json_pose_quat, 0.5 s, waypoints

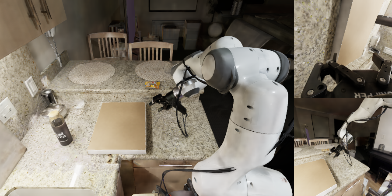R 562 190 125, 8 77 -63, -22 63 74, 87. Camera -204 271 807, 79 -4 -62, -5 -100 0
{"arm": {"position": [0.562, 0.190, 0.125], "rotation": [0.083, -0.083, 0.900, 0.419], "gripper": 0.087}}

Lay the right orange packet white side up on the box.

{"arm": {"position": [0.717, 0.155, 0.206], "rotation": [0.229, -0.370, 0.827, 0.356], "gripper": 0.088}}
